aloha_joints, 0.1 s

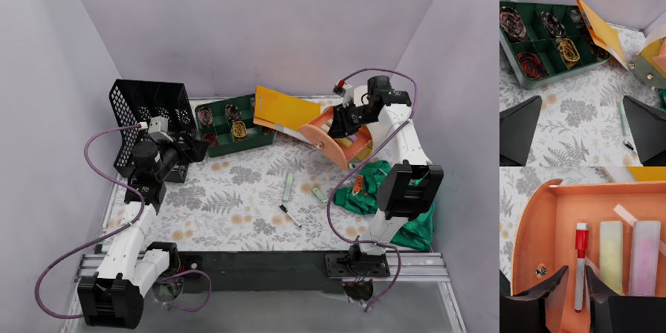R joints -4 102 99 -64 -41 -29, 383 -230 220, 34 63 -70, 63 -70 -33, 19. L joints -4 51 39 0 20 -27, 320 211 258, 90 -39 -18, -26 -83 49, 90. Camera -185 24 955, 52 2 -86, 0 -100 -2
[-0.072, 0.899, 0.687, 0.009, 0.345, -0.464, 1.00, -0.066, 1.782, 1.731, -1.119, -0.722, -0.502, 0.21]

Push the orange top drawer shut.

[-0.072, 0.899, 0.687, 0.009, 0.345, -0.464, 1.00, -0.077, 1.803, 1.790, -1.210, -0.724, -0.518, 0.20]
